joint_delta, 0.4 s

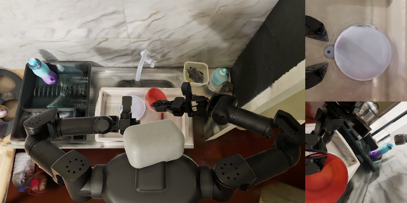R joints -70 -68 93 -127 -88 15 11, 347 1 180, 16 89 -42, 81 -36 -45, 4. L joints -59 56 -94 -136 127 4 80, 291 121 42, 26 -1 -97, -2 -100 1, 47. Camera 28 -10 1215, 31 1 -95, 1 -100 -1

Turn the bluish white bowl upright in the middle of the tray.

R500500500500500500500496 L486489470529490496476499
